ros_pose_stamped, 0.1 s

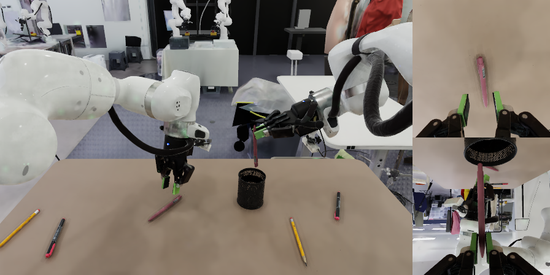R 620 -152 232, -8 92 -39, -100 -10 -1, 10. L 591 105 63, -21 16 -96, -60 -80 -1, 34. Camera -108 -11 593, 89 1 -46, 1 -100 -1
right_pose: {position: {x: 0.6200, y: -0.1519, z: 0.2322}, orientation: {x: -0.618, y: 0.558, z: 0.407, w: 0.376}}
right_gripper: {position: 0.0095}
left_pose: {position: {x: 0.5912, y: 0.1047, z: 0.0627}, orientation: {x: -0.940, y: 0.313, z: 0.124, w: 0.045}}
left_gripper: {position: 0.0345}

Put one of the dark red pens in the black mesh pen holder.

right_pose: {position: {x: 0.6218, y: -0.1480, z: 0.2351}, orientation: {x: -0.570, y: 0.588, z: 0.424, w: 0.386}}
right_gripper: {position: 0.0003}
left_pose: {position: {x: 0.5959, y: 0.1010, z: 0.0622}, orientation: {x: -0.937, y: 0.312, z: 0.150, w: 0.054}}
left_gripper: {position: 0.0343}
